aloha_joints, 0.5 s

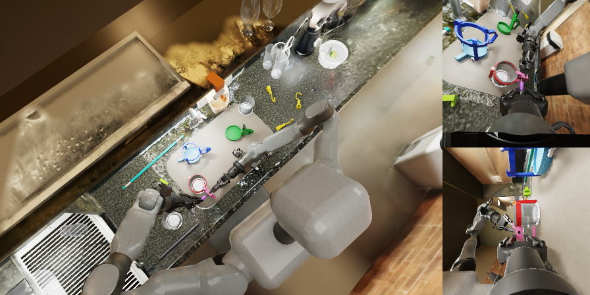R joints -3 40 -84 99 129 -19 -44, 272 86 70, -7 100 1, -2 1 -100, 26. L joints -62 -36 126 -111 -79 23 45, 273 142 75, -30 -59 -75, -83 -23 51, 13. Camera 132 133 1272, 23 -18 -96, -62 -79 0
[-1.076, -0.632, 2.191, -1.944, -1.383, 0.402, 0.778, 0.15, -0.057, 0.690, -1.469, 1.731, 2.244, -0.331, -0.762, 0.29]

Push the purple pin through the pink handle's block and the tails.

[-1.068, -0.660, 2.187, -1.944, -1.414, 0.384, 0.755, 0.00, -0.057, 0.692, -1.469, 1.731, 2.244, -0.330, -0.762, 0.00]
